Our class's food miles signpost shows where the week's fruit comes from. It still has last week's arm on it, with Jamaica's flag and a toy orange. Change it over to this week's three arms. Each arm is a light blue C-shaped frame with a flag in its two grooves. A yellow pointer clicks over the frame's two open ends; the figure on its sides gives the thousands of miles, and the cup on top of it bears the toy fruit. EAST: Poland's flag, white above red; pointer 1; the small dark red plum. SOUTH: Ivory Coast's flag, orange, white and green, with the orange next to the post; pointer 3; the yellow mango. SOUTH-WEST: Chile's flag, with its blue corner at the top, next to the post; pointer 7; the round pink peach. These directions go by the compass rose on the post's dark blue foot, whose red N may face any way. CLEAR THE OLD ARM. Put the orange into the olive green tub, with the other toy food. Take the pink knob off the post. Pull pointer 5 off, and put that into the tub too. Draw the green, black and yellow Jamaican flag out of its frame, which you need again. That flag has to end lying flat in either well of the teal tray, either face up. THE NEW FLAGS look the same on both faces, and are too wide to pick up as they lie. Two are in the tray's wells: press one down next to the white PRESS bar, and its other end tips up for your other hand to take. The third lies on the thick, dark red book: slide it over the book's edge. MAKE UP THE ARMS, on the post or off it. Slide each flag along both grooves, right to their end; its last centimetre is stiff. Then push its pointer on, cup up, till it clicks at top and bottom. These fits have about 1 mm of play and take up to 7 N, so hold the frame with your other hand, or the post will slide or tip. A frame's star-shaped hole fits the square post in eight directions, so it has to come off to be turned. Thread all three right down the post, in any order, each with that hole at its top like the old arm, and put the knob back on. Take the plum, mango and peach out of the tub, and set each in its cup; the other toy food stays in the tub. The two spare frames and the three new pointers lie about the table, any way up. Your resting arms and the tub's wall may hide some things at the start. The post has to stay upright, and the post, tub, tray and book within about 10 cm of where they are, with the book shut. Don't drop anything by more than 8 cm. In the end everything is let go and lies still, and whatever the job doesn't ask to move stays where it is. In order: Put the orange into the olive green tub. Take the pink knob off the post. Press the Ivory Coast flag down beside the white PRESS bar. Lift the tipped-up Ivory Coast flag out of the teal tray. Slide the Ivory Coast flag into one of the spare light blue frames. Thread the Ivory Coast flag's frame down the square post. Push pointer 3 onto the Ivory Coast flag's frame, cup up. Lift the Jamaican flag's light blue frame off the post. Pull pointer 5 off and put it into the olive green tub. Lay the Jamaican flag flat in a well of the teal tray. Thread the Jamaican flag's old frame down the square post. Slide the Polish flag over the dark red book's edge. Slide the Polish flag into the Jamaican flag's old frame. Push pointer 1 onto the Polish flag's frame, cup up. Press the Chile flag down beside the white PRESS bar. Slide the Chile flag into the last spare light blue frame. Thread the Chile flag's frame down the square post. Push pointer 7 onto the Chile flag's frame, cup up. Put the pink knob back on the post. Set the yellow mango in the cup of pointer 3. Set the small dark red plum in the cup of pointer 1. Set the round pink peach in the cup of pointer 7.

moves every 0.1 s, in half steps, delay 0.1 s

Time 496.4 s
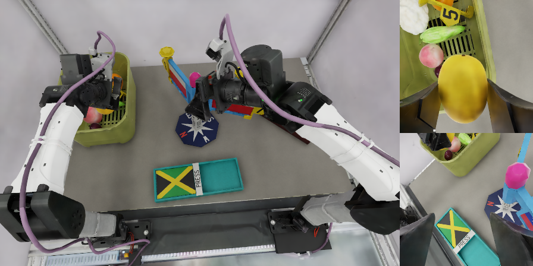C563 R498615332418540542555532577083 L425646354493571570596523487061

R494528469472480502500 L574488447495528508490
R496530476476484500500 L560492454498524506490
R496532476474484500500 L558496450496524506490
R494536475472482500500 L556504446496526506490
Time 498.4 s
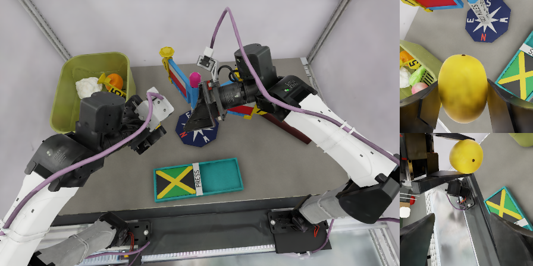C563 R494618319406533492519572566083 L465629318539561569559541430061

R493536483466484499500 L547524459502534504490
R495534490470486498500 L538520469500528502490
R495536492474488496500 L534520476500522502490
R497532492476490496500 L532520478500520502490
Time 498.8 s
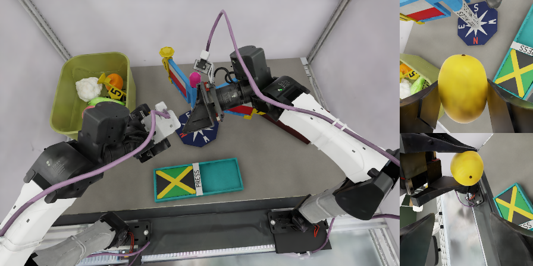C563 R492619317406529483514579560083 L470629313547560565548544424061

R497530492478490496500 L534522478498520502490
R497530492478490496500 L530520480500518500490
R496532494480492497500 L525520484500516500490
R496532494480492497500 L527520482498516500490
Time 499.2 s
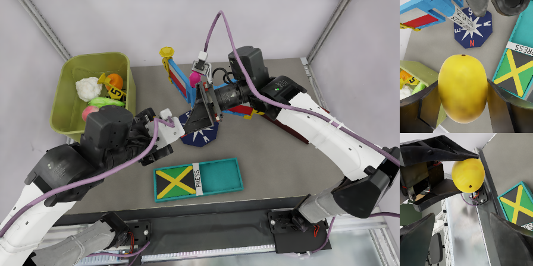C563 R492619316406528480512581558083 L472630311550560562543545422061

R496532494482492495500 L529518484498516498490
R496536494480492495500 L529518484498516498490
R496538494483492493500 L525518488498512498490
R498538496483494493500 L521518492498510498490
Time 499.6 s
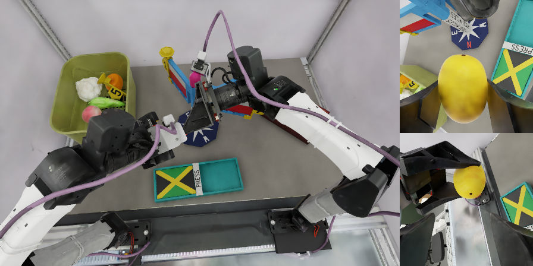C563 R491618316406526479510582556083 L474631309553560560539546420061

R500536496484494493500 L518516495498508498490
R500534496484494493500 L516516497498508498490
R500536496484494493500 L516516497498508498490
R500534496486496493500 L516516497498506498490
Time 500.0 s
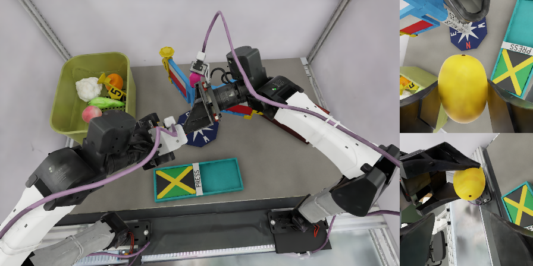C563 R491620316406526477509583555083 L474631308554560559537546419061

R502526496488498493500 L514512497
R504512496492500495500 L512504499
R504500498 L510498501
L504498502
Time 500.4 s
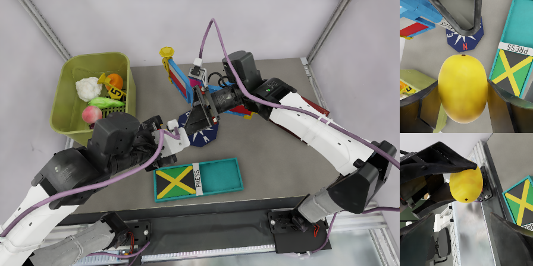C563 R491623316407527474511585551083 L476633308555561557536545418061

hold
hold
hold
hold
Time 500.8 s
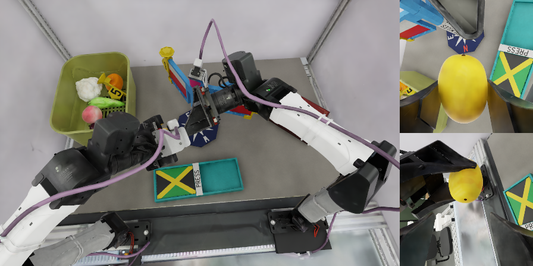C563 R491623315407528474512586550083 L476633308556560557536545418061

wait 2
R484504497502500504500
R470512496501500508500
R458518493501500510500
R450520492501502512500
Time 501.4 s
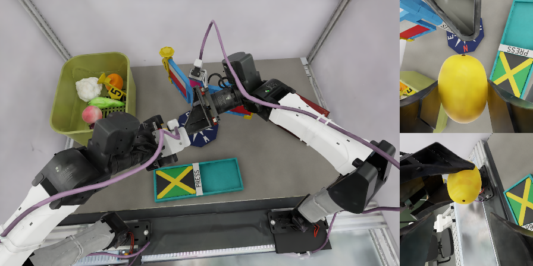C563 R490625316407527474512587548083 L476633308556560557536545418061

R443512490505502512500
R438510493505502510500
R438508495508504507500
R444510498506504504500
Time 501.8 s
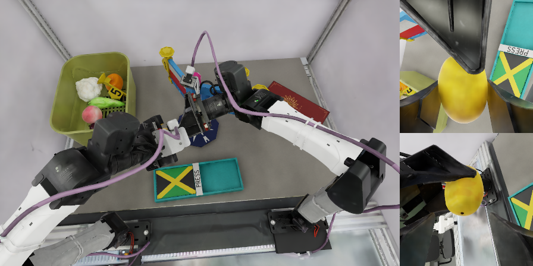C563 R483627313407522472507588547083 L476633308556560557536545418061

R452508498506506502500
R464502503506506504500
R468498504508506505500
R470498504508506505500
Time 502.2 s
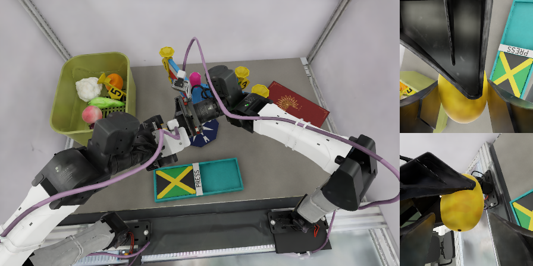C563 R479629312407523472508588546083 L476633308556560557536545418061

R466500501508504503500
R464502499506504502500
R464500499506504502500
R470496502508504505500
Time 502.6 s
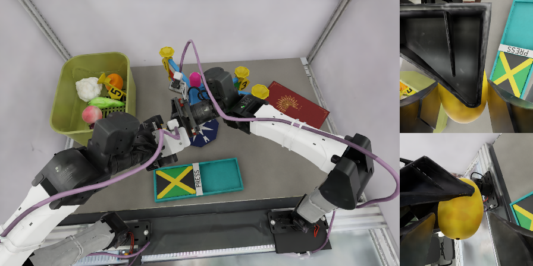C563 R476631311407524472509589546083 L476633308556560557536545418061

R476490504510504507500
R479486506510504507500
R481486507510504507500
R482488505508504507500
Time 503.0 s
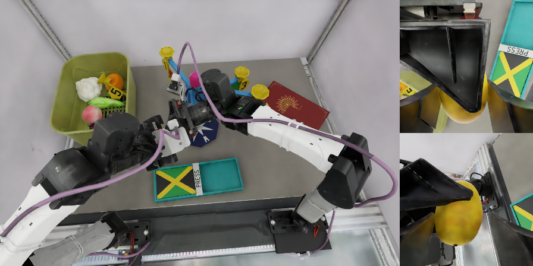C563 R476631311407523473509588546083 L476633308556560557536545418061

R482488505508504507500
R484490503508502505500
R490492503506502502500
R496496504
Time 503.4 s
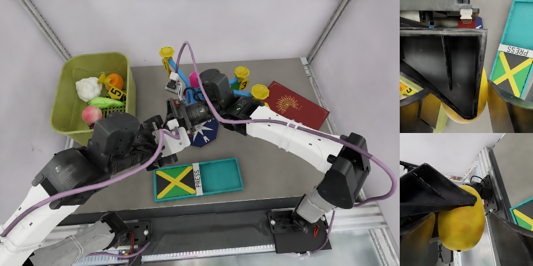C563 R473629311406522474507587548083 L476633308556560557536545418061

hold
hold
R502502498500500500460
R502502498500500500460
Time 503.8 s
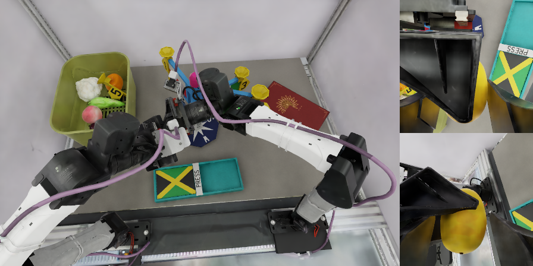C563 R473629312406522475508587549072 L476633308556560557536545418061

R502502498500500500460
R502500496500498500460
R502500496500498500460
R502500496500498500460
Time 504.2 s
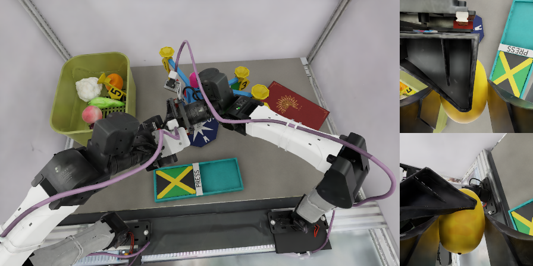C563 R473629312406522476508587549060 L476633308556560557536545418061

hold
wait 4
L500500500500500500521
L500500500500500500521
L500500500500500500520
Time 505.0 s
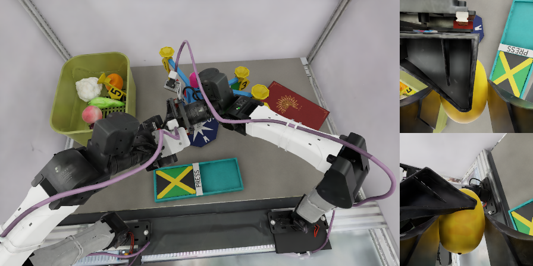C563 R473629312406522476508587549060 L476633308556560557536545418079

hold
hold
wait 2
L487500485496502504500
L474500470491502507500
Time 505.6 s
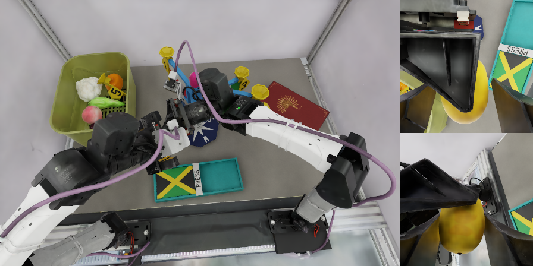C563 R473629311406522475507587549060 L476633308556560557536545418081

R500498500502500502490 L461478461494500506500
R500496500504498502490 L453450454500498500500
R511478515511502509490 L444422474507488492500
R522458530521504518490 L434416491511478489500
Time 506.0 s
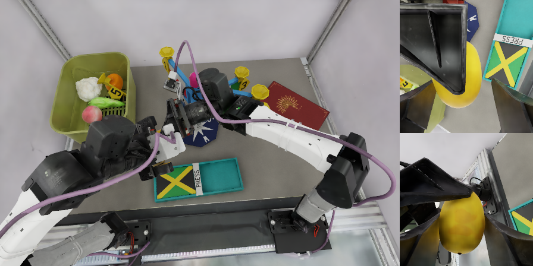C563 R473629311406522475507586550060 L470630303553563556535543417081

R535438547528508522490 L437438511509470489500
R546420560534512527490 L448462518505470492500
R547414562536514529490 L460476521502472494500
R547412562538514527490 L464474525503472492500
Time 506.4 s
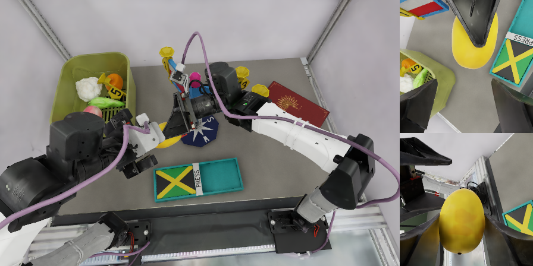C563 R479623318403517481503581558060 L462624305547560565549544424081

R548414560538516527490 L464468527507472490500
R547418562538516525490 L466468530507472490500
R551416566540518525490 L471470534507474492500
R555416568542518523490 L473470540507474492500
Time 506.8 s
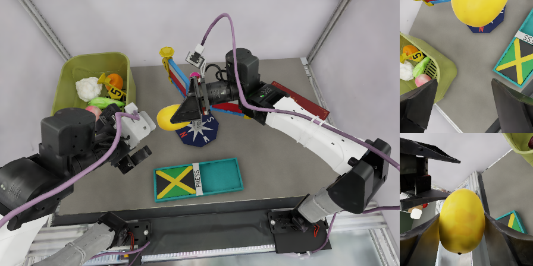C563 R485616325401512488501574568060 L457624307540560570559542431081

R553418564541518521490 L475470544509474491500
R557420566543520521490 L472472552509470491500
R559422567545520519490 L472472558511468491500
R557428564545520517490 L473472560511470491500
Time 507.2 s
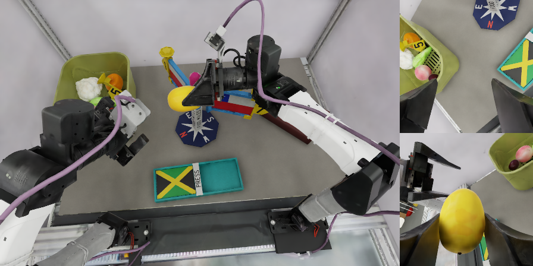C563 R494608335400505499502562579060 L453625313530562573569539439081

R557434568545522515490 L467478570511468493500
R559438571545524513490 L462482575511466493500
R557442568543522513490 L462484575509466493500
R559450575543524511490 L456490575509466493500
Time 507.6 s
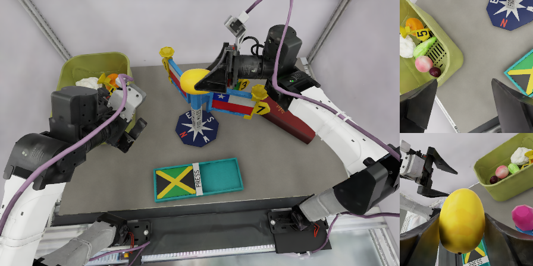C563 R501605344400500508507550586060 L448628321519564574577537448081

R558456577543526509490 L452498577507464492500
R554464578542526507490 L450498574506466494500
R554476582540528505490 L449504570504466494500
R554490588536528503490 L447508568504468494500
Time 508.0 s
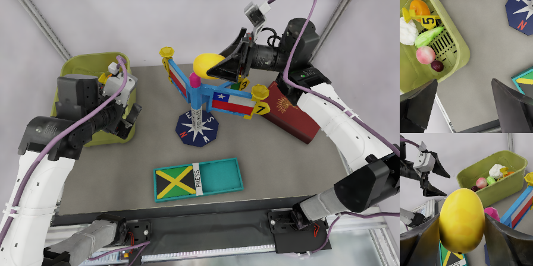C563 R510601354402495519516534593060 L441634331506569572586533461081

R555502598532530500490 L443508566504466494500
R540508581522524500490 L458494551508476497500
R540520581518524497490 L458498549508476497500
R544524584518526497490 L452498549508474497500
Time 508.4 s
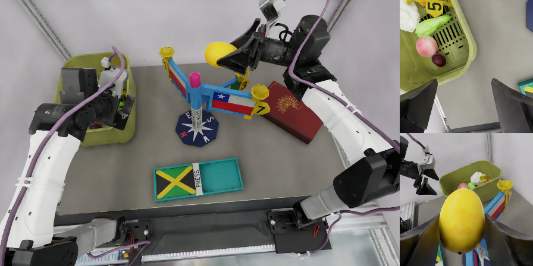C563 R516602362404493526524523594060 L434640337498572569591530472081

R555528592522530496490 L438508555504470496500
R563540599520530496490 L428520555502466496500
R563552597519530493490 L426522553502466498500
R561558591517528493490 L426518551504468498500
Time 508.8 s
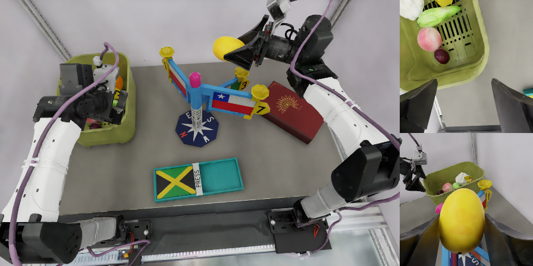C563 R523605370406492533532514594060 L425646342490576564595527483081

R545544570512522495490 L447500542506476498500
R544542561512518495490 L447506538504478498500
R546544558513516493490 L443510534504476500500
R554554560513516493490 L431522535502474500500
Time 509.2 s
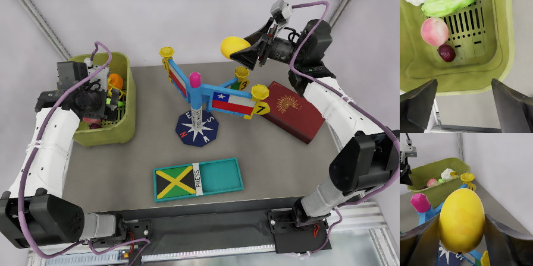C563 R528611378408493539538507592060 L417653346484580558597525493081

R544550551506514494490 L444514530502478500500
R539554543504512494490 L448522524498480500500
R533552535504508494490 L452526518496480500500
R536552531506506494490 L446532518496480500500
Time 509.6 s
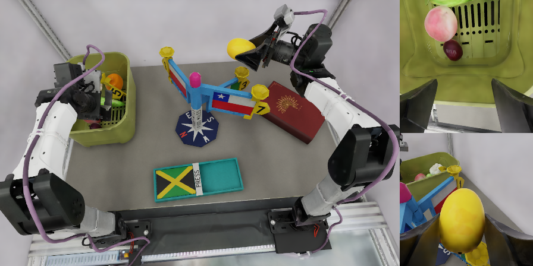C563 R534618383410495543543503590060 L410661347479584551597523502081

R534546531504506494490 L455524517498482502500
R528544526502504496490 L463520513498486502500
R523536520 L471514512498490502500
R521534518502504496490 L471516508498490502500
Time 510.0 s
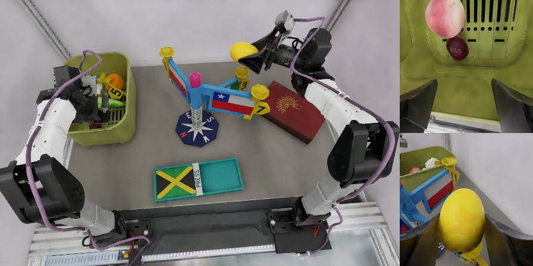C563 R537623384410496543543500590060 L404668347477587543597522508081

R521534518 L473518508498490502500
R519532519 L477512506498492502500
R517532517498504498490 L481510507500494502500
R517530517 L482508505500494502500
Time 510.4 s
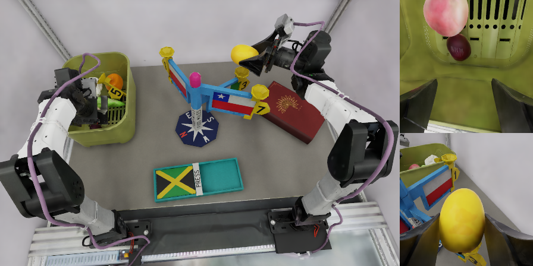C563 R537625384409497542542498591060 L402672346477589539597521510081

R517528517 L482510505498494502500
R517526517 L486506505
R517526517 L488510505498496502500
R517526517 L488508503498496502500
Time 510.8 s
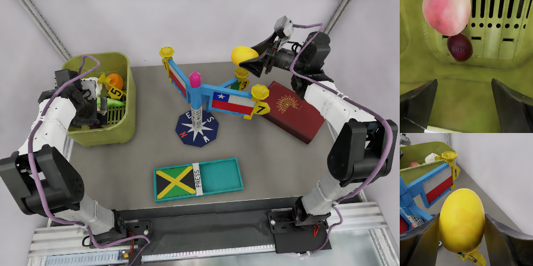C563 R538626384409497541541498591060 L401674346477590537597520511081

R517524519 L488504503
R517522519 L488502503
R517520519 L488498503
R515520517 L490496503
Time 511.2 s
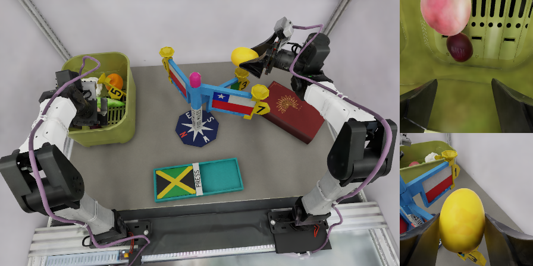C563 R538627384409497541541498591060 L401675346477591536597520512081

R515518517 L490496505
R513518515 L494496506
R509512513 L496494506
R504504506 L498492506
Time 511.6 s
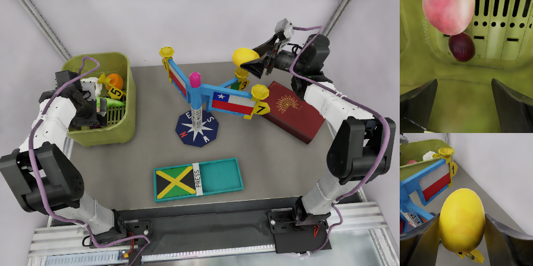C563 R539629386409498542543499591060 L400676345476591534597521512081

L497492508
L500492506
L500492506
L500496504
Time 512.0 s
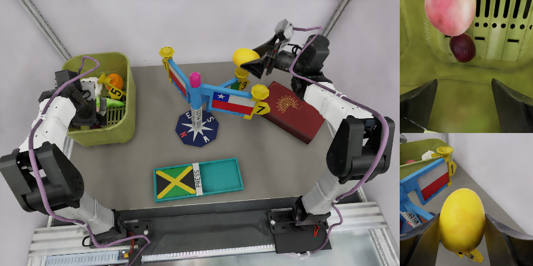C563 R540630386410498543543499590060 L400675346475590535597521513081

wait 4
R498502500
R494506500
R492510499502498500490
R492512499
